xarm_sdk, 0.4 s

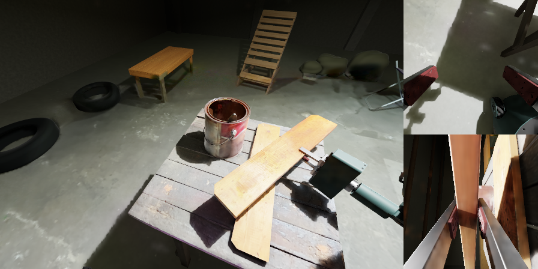R 733 -342 115, 80 60 2, 2 1 -100, 18. L 467 410 -308, 44 1 -90, -2 -100 -2, 86. Base. Camera 347 -2 553, 74 -1 -67, 0 -100 0
right.set_servo_cartesian([732.5, -342.5, 114.8, -88.8, -0.4, -53.1])
right.set_gripper_position(178)
left.set_servo_cartesian([466.7, 409.7, -307.5, -178.9, -25.9, -1.6])
left.set_gripper_position(850)
base.move(0.0, 0.0, 0.0)

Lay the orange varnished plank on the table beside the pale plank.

right.set_servo_cartesian([728.9, -372.1, 107.3, -99.8, -2.5, -31.7])
right.set_gripper_position(0)
left.set_servo_cartesian([466.8, 409.7, -307.4, -178.9, -26.0, -1.6])
base.move(-0.1, 0.1, 0.0)
